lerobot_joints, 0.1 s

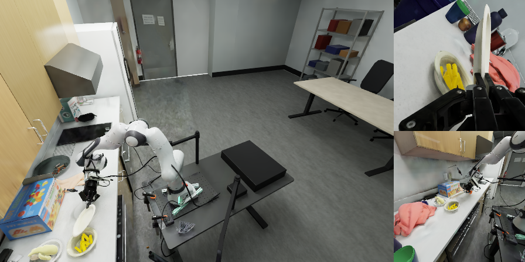R joints -41 25 10 -116 66 92 -12, 550 -46 330, 24 95 -22, 66 1 76, 5. Camera 318 881 1377, -40 -71 -58, -87 49 0
{"j1.pos": -40.7, "j2.pos": 24.6, "j3.pos": 9.6, "j4.pos": -116.0, "j5.pos": 65.7, "j6.pos": 91.6, "j7.pos": -12.0, "grip.pos": 6}

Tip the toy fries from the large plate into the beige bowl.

{"j1.pos": -42.2, "j2.pos": 18.6, "j3.pos": 8.8, "j4.pos": -125.7, "j5.pos": 71.4, "j6.pos": 99.8, "j7.pos": -27.8, "grip.pos": 0}
